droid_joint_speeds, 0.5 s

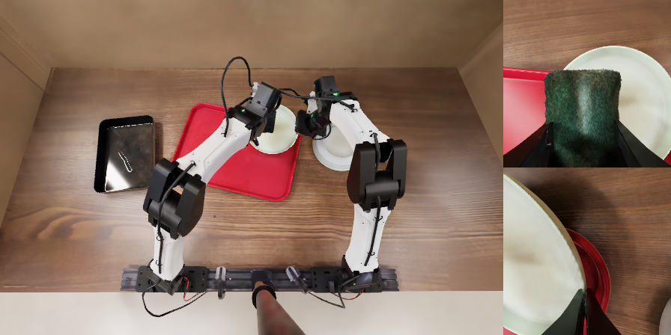R joints 7 130 101 -49 -17 16, 470 -137 36, 16 32 -93, -10 -94 -34, 2. L joints -32 121 98 -34 -13 -19, 476 -2 119, 58 -10 -81, -15 -99 2, 44. Camera 29 20 866, 35 0 -94, 0 -100 0

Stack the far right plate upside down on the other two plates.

[0.00, -0.05, 0.16, -0.21, 0.00, 0.00, 1.00, 0.04, -0.27, -0.04, -0.21, 0.02, 0.03, 0.60]
